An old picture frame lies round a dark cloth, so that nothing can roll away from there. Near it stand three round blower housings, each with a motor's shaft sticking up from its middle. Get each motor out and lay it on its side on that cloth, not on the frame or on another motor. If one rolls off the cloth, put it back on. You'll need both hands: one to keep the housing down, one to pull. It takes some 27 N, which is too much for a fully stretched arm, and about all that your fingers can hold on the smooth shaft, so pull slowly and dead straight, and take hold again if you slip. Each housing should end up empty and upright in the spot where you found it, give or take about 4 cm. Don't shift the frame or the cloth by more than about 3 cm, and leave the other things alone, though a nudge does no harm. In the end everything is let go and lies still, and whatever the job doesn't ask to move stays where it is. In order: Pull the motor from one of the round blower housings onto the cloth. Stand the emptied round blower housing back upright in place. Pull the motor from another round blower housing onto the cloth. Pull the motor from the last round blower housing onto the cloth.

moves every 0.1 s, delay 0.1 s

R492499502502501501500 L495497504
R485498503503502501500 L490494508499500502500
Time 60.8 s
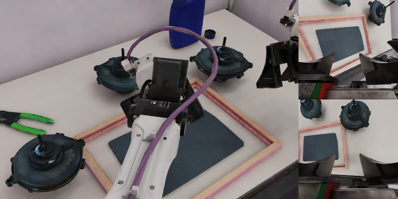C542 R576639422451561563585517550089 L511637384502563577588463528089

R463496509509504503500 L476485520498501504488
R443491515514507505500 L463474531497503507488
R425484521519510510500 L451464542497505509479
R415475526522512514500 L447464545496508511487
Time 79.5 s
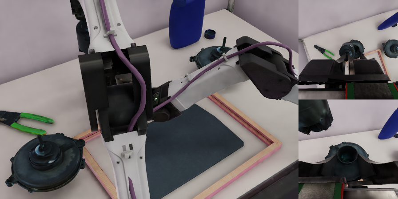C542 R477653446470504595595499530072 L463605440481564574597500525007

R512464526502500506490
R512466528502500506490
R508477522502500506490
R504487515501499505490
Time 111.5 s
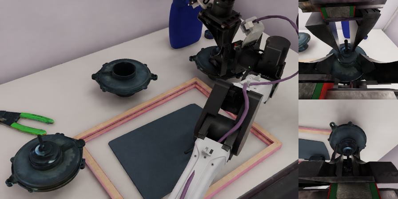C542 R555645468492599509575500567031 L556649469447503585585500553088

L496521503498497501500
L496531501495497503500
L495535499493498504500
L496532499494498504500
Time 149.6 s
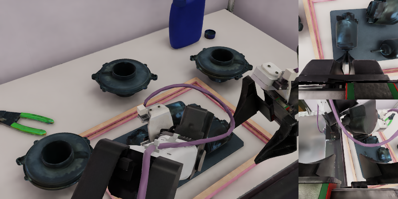C542 R544630362415537462459500591088 L504667374467571562588499547007

L495503485493501502493
L499487501500500500493
L500480499500500500525
L500473497500500501525
L492450492501499502540
L485426491504497502520
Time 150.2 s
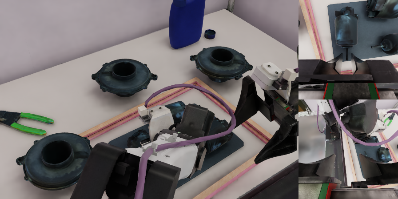C542 R544630362415537462459500591088 L506665371471576558590500544036

L473413488506496503540
L463414481504496505530
L461438478499497507532
L466457479496498508513
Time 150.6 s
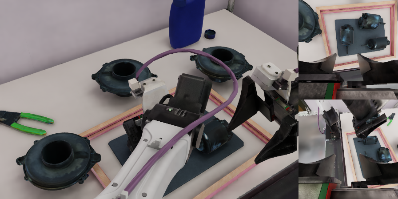C542 R544631362416537462459500591088 L502640369474572564588491546080

L476475485496500508508
L483483490498500508500
L486485496501499507500
L487484500503498506500
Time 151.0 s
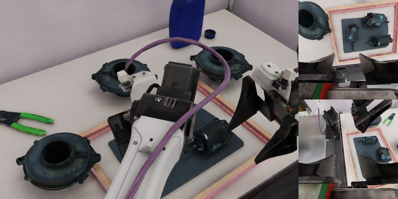C542 R544630362415537462459500591088 L499639365473576559589497545088

L487482503505497506500
L488482504505497506500
L488483504505497505500
L489487503504497505500
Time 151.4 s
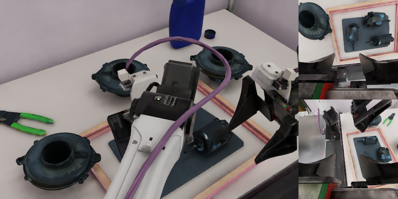C542 R544630362415537462459500591088 L498636365472575560590498544088

L491493501503497504500
L495497500501498503500
L498499500
hold
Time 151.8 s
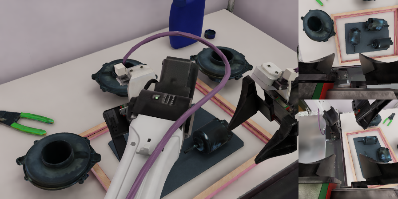C542 R544630362415537462459500591088 L496634365468572561588500547088

hold
L502501501
L502501501
hold
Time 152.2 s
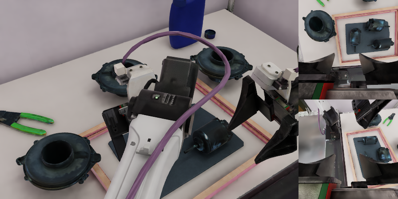C542 R544630362415537462459500591088 L495634365467572561588500547088

hold
hold
hold
hold
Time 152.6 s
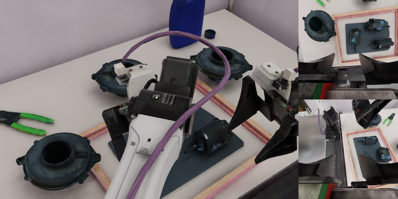C542 R544630362415537462459500591088 L495634365467572561588500547088

hold
hold
hold
hold
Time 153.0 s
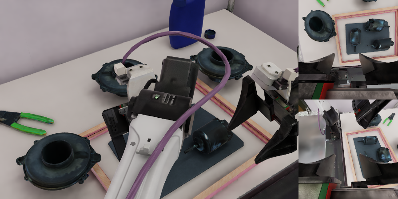C542 R544630362415537462459500591088 L495634365467572561588500547088

hold
hold
hold
hold
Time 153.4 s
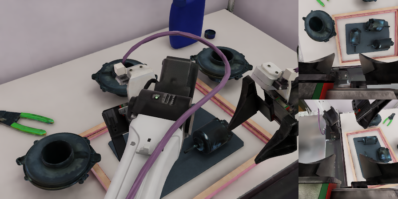C542 R544630362415537462459500591088 L495634365467572561588500547088

done
